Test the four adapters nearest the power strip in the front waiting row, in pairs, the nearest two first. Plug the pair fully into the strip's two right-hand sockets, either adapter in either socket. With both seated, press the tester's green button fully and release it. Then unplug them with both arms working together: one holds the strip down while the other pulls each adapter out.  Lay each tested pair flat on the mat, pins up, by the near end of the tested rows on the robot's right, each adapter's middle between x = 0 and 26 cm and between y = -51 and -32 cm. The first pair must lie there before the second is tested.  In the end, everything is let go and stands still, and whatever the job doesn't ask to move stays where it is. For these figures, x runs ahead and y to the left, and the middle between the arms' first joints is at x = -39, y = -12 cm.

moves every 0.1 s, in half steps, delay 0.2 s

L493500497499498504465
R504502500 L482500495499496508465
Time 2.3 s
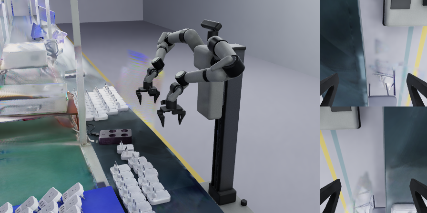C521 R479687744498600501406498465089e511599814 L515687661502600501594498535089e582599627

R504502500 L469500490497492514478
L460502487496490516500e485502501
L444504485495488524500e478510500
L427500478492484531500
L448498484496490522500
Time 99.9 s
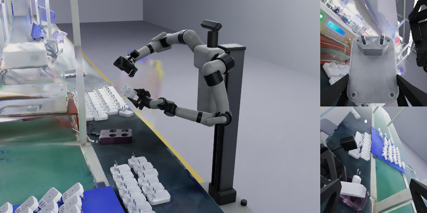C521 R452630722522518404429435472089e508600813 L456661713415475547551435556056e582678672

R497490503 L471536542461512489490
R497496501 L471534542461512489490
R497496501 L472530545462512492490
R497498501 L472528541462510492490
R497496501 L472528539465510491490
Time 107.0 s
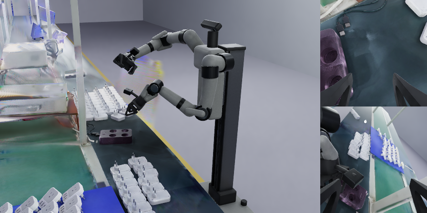C521 R451627723521518404430435472089e509599813 L453688702432572514521501598053e557673676

L524496443498480493500
L527494429498478495500
L528496433498480495500
L528500432498480493500e513510518
L530502428498480493500e511508511
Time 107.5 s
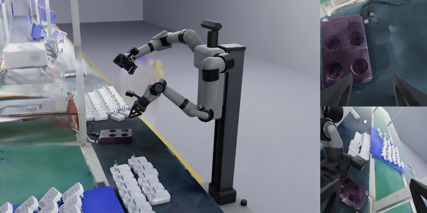C521 R451627723521518404430435472089e509599813 L458686689433574505506499600053e561676680

L519500460501488496500
L518504453499490497500
L522510442500490496500
L527510423500488496500
L520508454500494496500
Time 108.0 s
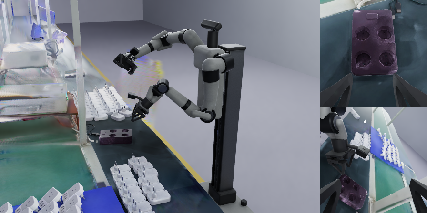C521 R451627723521518404430435472089e509599813 L462685674434575495492500600053e563677680

L518508453499494497500
L521510446501494498500
L525508424499490497500
L517508455
L514508458501496498500
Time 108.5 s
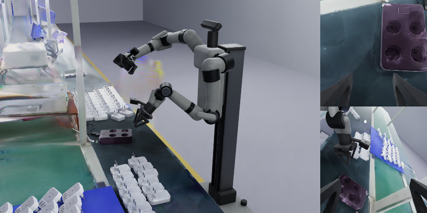C521 R451627723521518404430435472089e509599813 L467687658436576489484501599053e567677674

L515506444502494501500
L520506426500490500500
L513508456
L512508457500496500500
L516510442500494500500
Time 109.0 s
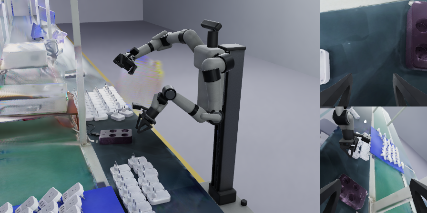C521 R451627723521518404430435472089e509599813 L471688644437576485478501598053e570676668

L522510425501490498500
L515510454
L513508456501496498500
L513508443500494500500
L519508428500490500500
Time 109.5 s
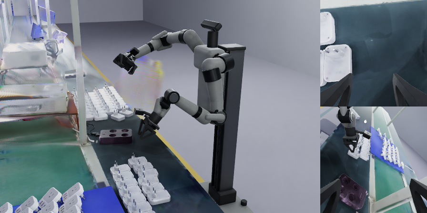C521 R451627723521518404430435472089e509599813 L475690631438576482473500596053e574675663

L512504453
L509508465501496498500
L507510464
L510510463500496500500e512490479
L507508471
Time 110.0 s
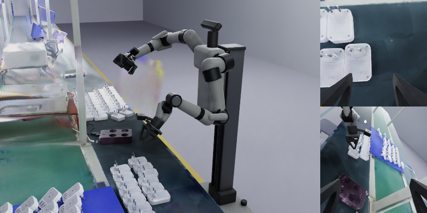C521 R451627723521518404430435472089e509599813 L479692618439577479468501595053e576673659

L508508473498496499500
L507506477
L504504484
L504506489501498498500
L502508490
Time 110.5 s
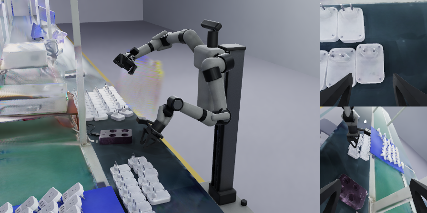C521 R451627723521518404430435472089e509599813 L480694612439576478466500594053e578672656

L502508490
L501508492502498501500
L504508491
L502508494e511494487
L501506498e509492486
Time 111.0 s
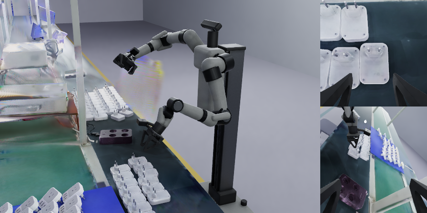C521 R451627723521518404430435472089e509599813 L480695610440577477465500594053e578671656

L505504493
L504502495
L503502497
L503504497
hold
hold
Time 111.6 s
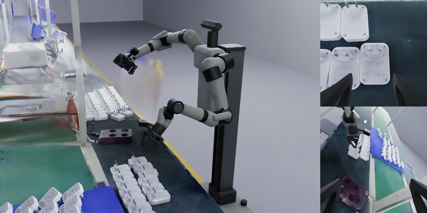C521 R451627723521518404430435472089e509599813 L480695610439577478465499594053e579670654

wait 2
L488510498
L478518496
L462532494499498502500
L449538489
L453540493
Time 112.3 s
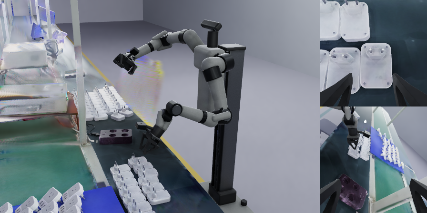C521 R451627723521518404430435472089e509599813 L478699609440577477464500593053e577670654

L464530493
L472518494
L477516498
L485506501500502500460
L490500505502502501460
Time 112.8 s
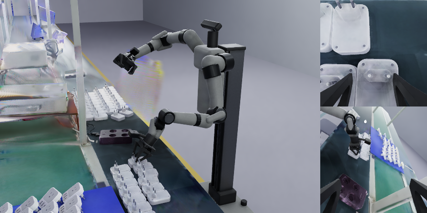C521 R451627723521518404430435472089e509599813 L470708605441576475463501593053e571668653

L494498504502502501460
L496498505502502501466
L496498505502502501466
L497498503502502501466
hold
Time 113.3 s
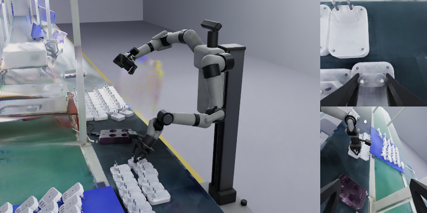C521 R451627723521518404430435472089e509599813 L469709605440576476463501593034e570668653

hold
hold
hold
R504506495501500503500 L500486500
R508514490 L500474500
R518532475501500509500 L500452506501500503490
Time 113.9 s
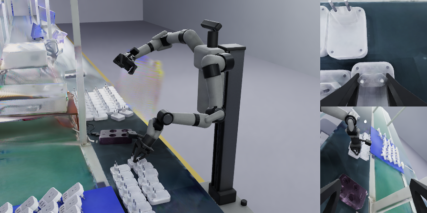C521 R451627723521518404430435472089e509599813 L469708606440576476464500593034e570668653

R528550461500500511500 L497436507502500505490
R527542468500498506500 L498452506
R528546466500496506500 L499468519505504508490
R527552463500498511500 L502474533510506514490
R533558457499498508500 L503474537513508518490
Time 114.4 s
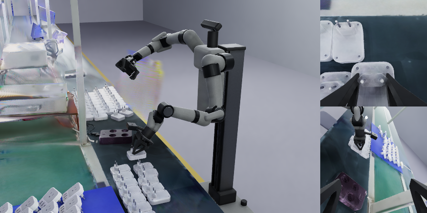C521 R455634717519521404435429472089e508601813 L468698608437575479465497594034e570667653

R534560455500498506500 L503486548517510517490
R532560456501498509500 L502482552517510522490
R531548463499498508500 L499480547516508521490
R531550463500498506500 L500480549517508522490
R530556460501498509500 L499476558518512526490
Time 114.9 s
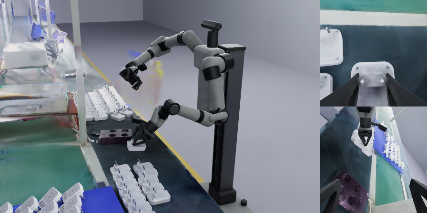C521 R461646708517524404442424471089e506607811 L467691618425566492474482595034e575671656

R527542468 L497482546514508520490
R524530475499498504500 L500484545516508521490
R517526479 L499472558520512527490
R515518484 L499464570524514533490
R514510490 L501470571525512531490
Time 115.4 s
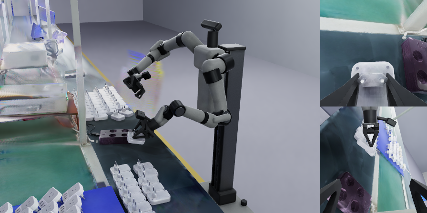C521 R465656702516525405448420470089e504612809 L467685630414550508488465593034e580675662

R508504497 L502470567523512530490
R505504498 L500468568522514532490
R505504498 L500468568524514533490
R505504498 L500468573525514531490
R505504498 L501466571525514531490
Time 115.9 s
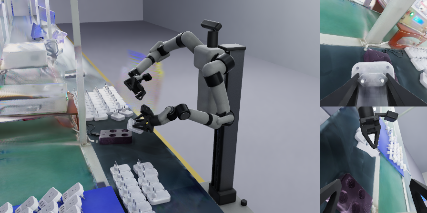C521 R466657700516525405448420470089e504613808 L466677647406522526511447584034e586679671

R505502498 L501464571524514533490e522506528
L501466569524514533490e520506527
L502470567525514531490
L504474563525512529490
L503468565525512531490
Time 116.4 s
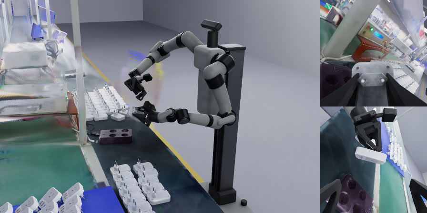C521 R467658700516525405448420470089e504614808 L466668665409489540538438569034e589682679

L501470560522512528490
L500476549519510522490
L501480537514506518490
L499488530510504512490
L495494524507502509490e499500504
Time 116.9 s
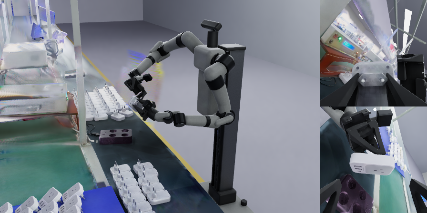C521 R467658700516525405448420470089e504614808 L466661680420461545559438552034e589683686

L494496521506502507490
L495498518504502506490
L499494513502502505490
L498494510
L496494509
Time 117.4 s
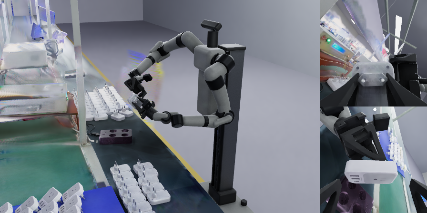C521 R467658700516525405448420470089e504614808 L465660686423454545564439547034e588683688

L495496509
L493498508
L493498508
L495498502
hold
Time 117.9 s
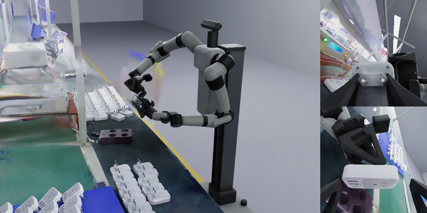C521 R467658700516525405448420470089e504614808 L464660688424453545565440546034e588683689

hold
hold
hold
hold
hold
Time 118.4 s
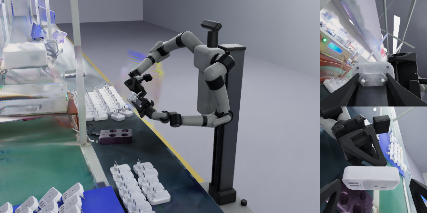C521 R467658700516525405448420470089e504614808 L464659688424453545565440546034e587683689

hold
R501504496
R501506492
R504512484501500496500
R501516481502500494500
R495520479
R488522480
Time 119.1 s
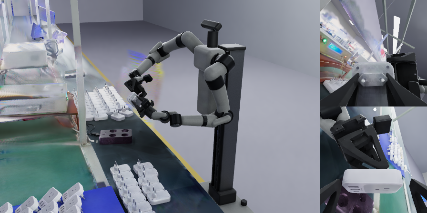C521 R468659698517525405447420470089e503615807 L463659688424453545565440546034e587683689

R482522480
R482522480
R483516487
R488510493
R490504498502500501460
